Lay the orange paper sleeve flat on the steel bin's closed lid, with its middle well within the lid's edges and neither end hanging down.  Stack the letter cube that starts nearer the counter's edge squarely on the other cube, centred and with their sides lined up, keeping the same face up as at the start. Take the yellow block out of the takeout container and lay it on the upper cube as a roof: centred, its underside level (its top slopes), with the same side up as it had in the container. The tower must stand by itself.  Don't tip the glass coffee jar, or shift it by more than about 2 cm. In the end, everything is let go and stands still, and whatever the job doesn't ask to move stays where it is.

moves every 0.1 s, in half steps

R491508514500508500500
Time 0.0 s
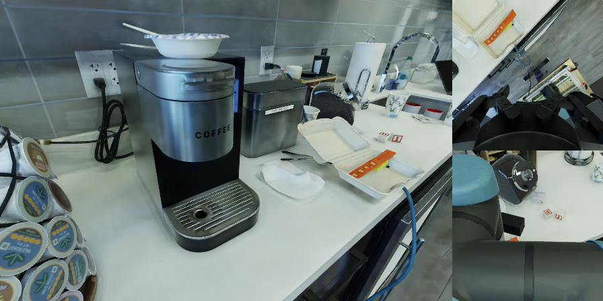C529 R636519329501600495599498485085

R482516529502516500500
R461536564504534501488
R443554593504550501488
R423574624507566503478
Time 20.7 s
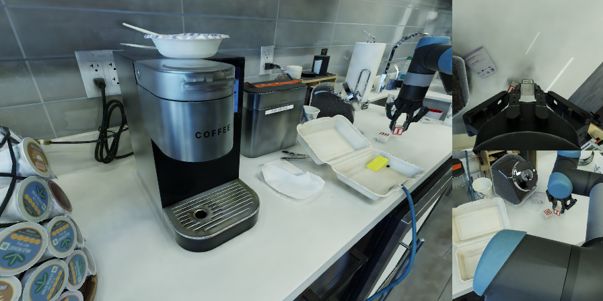C529 R667579444500600499591500458027

R446472496502568500490
R442478496502572500490
R446482496502566500490
R452484496502558500490
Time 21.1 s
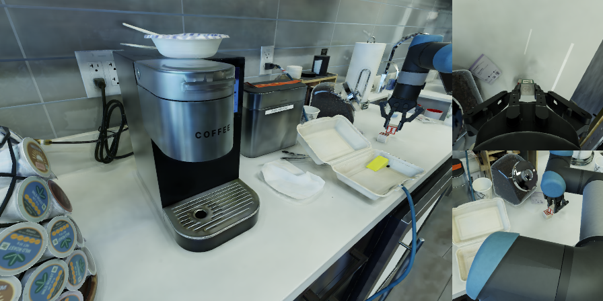C529 R661579443500600499576499434027

R463484498502544500490
R471484498502534500490
R482484500502522500490
R488484501502512500490
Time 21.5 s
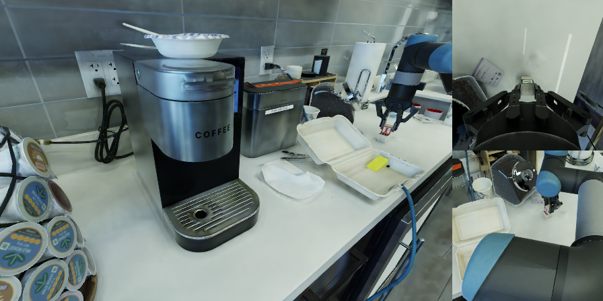C529 R657579443500600499564499424027

R492484502502506500490
R497484503
R498484502
R498484502
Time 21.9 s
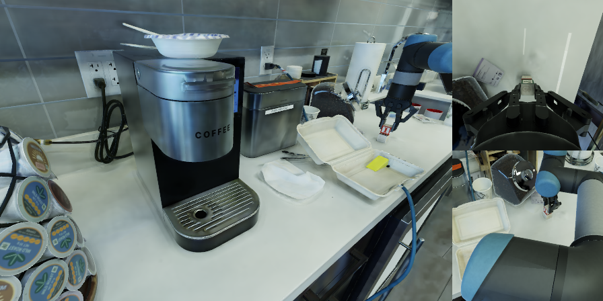C529 R657578443500600499563499422027

R498484502
R498486502
R500490500
R500496500
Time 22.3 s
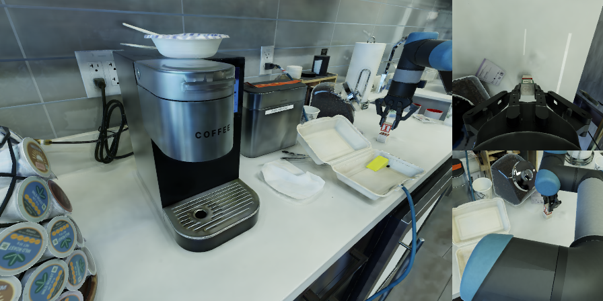C529 R657577443500600500563500422027

hold
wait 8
R500512500
R500522500
R500528502
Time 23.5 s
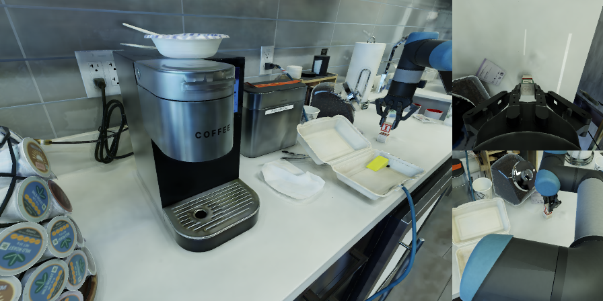C529 R657577443500600500563500422027

R500532500
R500526500
R500520500
R500514500
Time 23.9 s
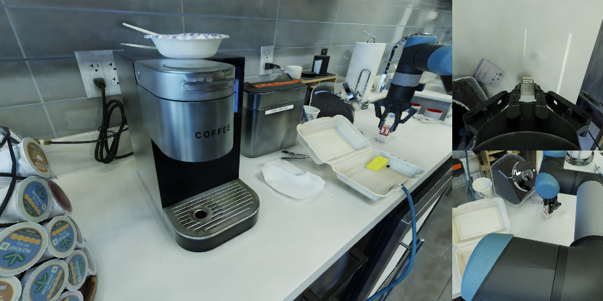C529 R657580443500600500563500422027

R500510500
R500506500500500500515
R500504500500500500515
R502502500500500500515
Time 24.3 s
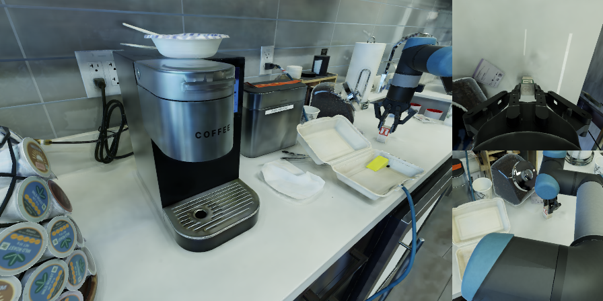C529 R657580443500600501563500422028

R502502498498500500515
R502502498498500500514
hold
hold
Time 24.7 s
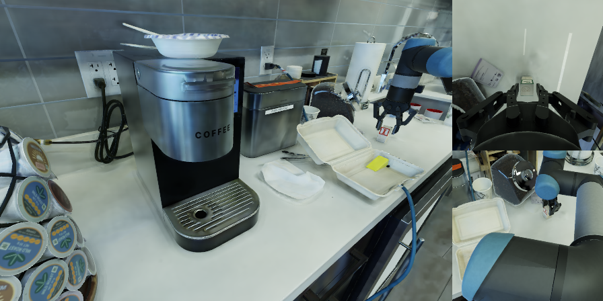C529 R657581443500600500563500422042

hold
R500496502
R498496502
R498496502
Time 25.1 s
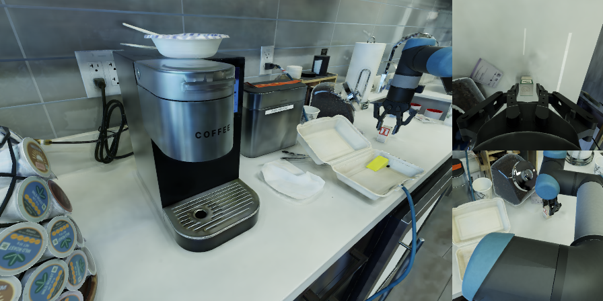C529 R657581443500600499563499422042

R498496502
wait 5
R500480500
R500458500
R499432494
R496410491
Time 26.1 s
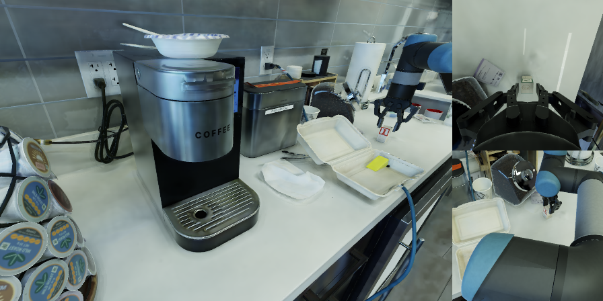C529 R657577443500600499563499422042

R486414462502502500500
R476426436
R454444393502504502500
R436460358502506502500
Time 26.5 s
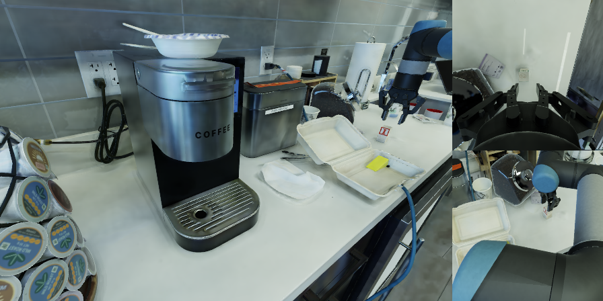C529 R654569436500600500562500422042

R409476336502508502500
R388486324504510501500
R369496324504512501500
R359502326504514501500
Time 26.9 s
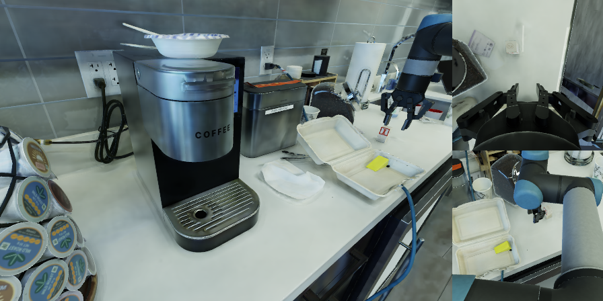C529 R642567417500600501559501419042

R360506336504514501500
R366508347502514502500
R383508368502512502500
R399506387502510502500
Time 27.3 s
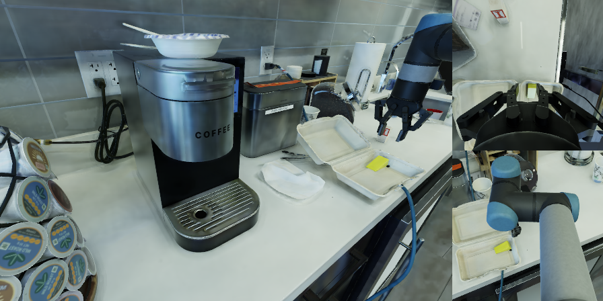C529 R625568399499600502554502416042

R424504414502506502500
R443502435
R464500459
R480500474
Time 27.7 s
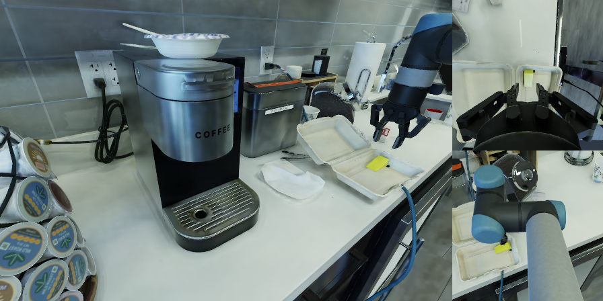C529 R618568390499600503553503415042

R491500486
R496498491
R499498494
R499498496
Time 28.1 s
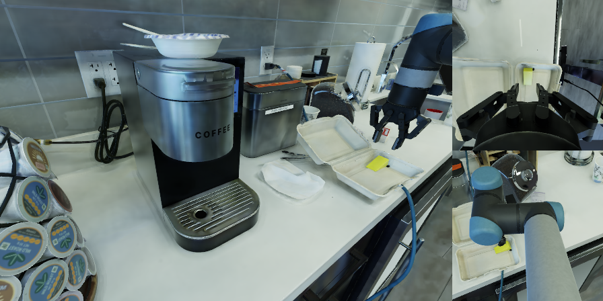C529 R617568389499600503553503415042

hold
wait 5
R510512506500504500500
R519524514500508500500
R522540516500508500500
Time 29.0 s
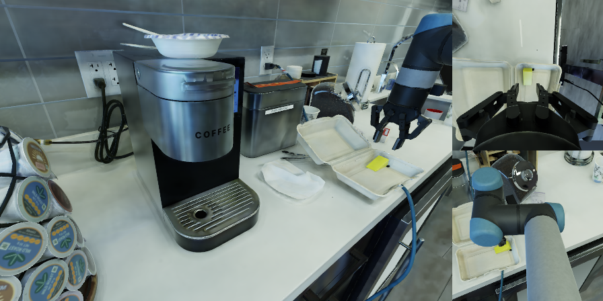C529 R617569389499600503552504414042

R524554517500510500500
R519562512500506500500
R514566509
R509568504
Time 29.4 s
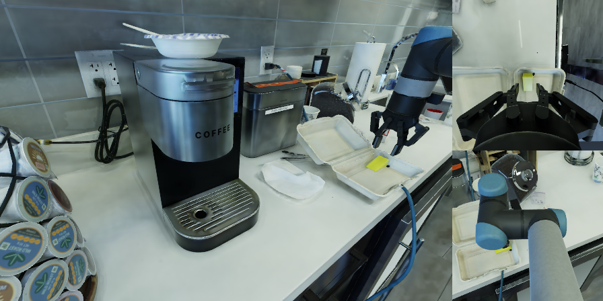C529 R620575391499600504549504413042

R507566503
R506560499
R505552497
R505538497
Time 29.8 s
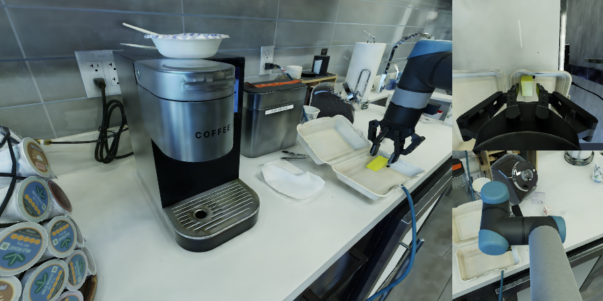C529 R620581391499600504549504413042

R503528497
R504518499
R502512500
R502510502498500500460
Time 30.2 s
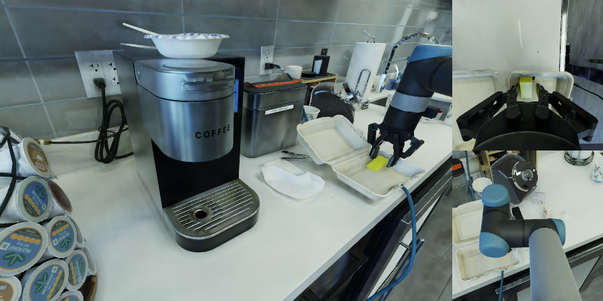C529 R620583391499600504549504413042

R502508502498500500460
R502506502498500500460
R502504500
R500502500500500500468
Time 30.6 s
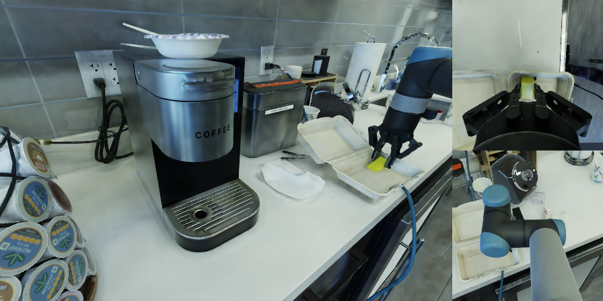C529 R620584391498600503549504413027

R500500500500500500473
R500500500500500500473
R500498500500500500473
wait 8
R500478500
R502460498
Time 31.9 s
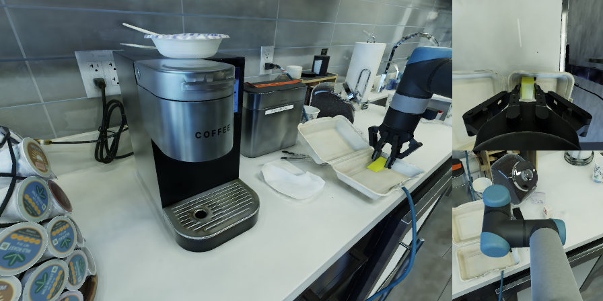C529 R621584390498600503549503413027

R502424500
R502396500
R514390515
R525394529500498500490
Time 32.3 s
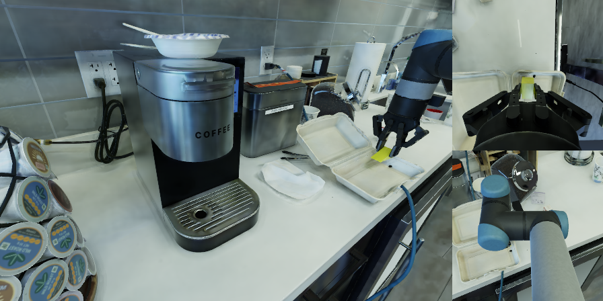C529 R621574391498600503549503413027

R555420566500492498490
R581446597500488498490
R606468628499482496490
R625486651497480497490
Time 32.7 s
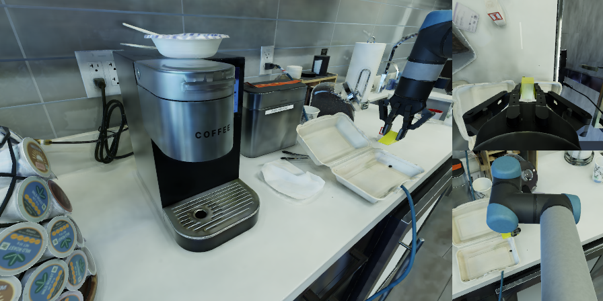C529 R629566401499600503553503415027

R635496667497478497490
R641502674495476497490
R633508676497482497490
R622514674498486498490
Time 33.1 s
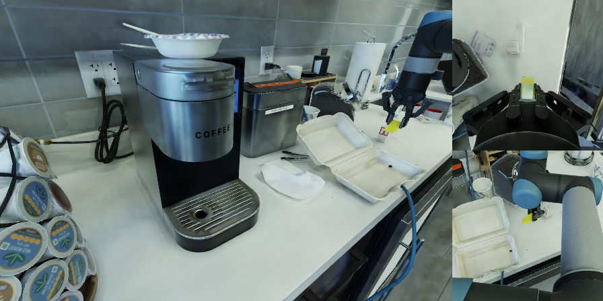C529 R645565421500600501560501420027

R600516656498492498490
R582518640
R559516610
R543516585
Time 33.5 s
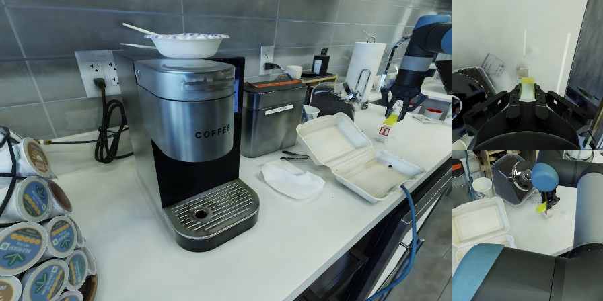C529 R655566439500600501562501422027

R529512555
R518510533
R510508518
R506508509
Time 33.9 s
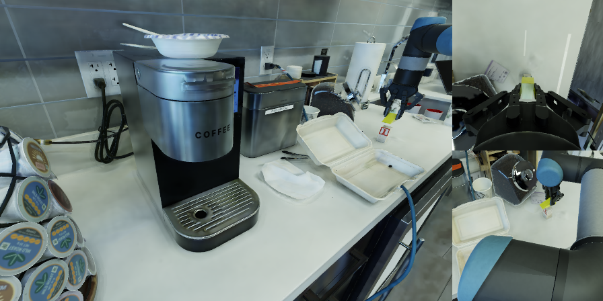C529 R658567444500600501562500422027

R503506503
R502506502
R502504500
hold
